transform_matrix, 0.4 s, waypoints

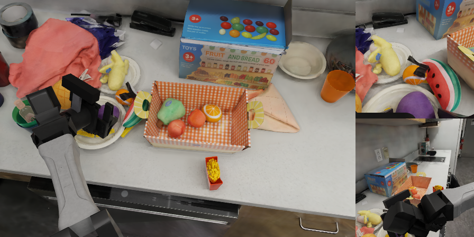R 557 259 53, 80 -37 -48, -43 -90 -3, 74. Camera 156 -1 769, 50 6 -86, 13 -99 0
matrix: 0.423 -0.432 0.796 0.557 -0.231 -0.901 -0.367 0.259 0.876 -0.029 -0.481 0.053; gripper: 0.074

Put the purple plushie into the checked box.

matrix: 0.451 -0.417 0.789 0.557 -0.218 -0.909 -0.356 0.260 0.865 -0.012 -0.501 0.037
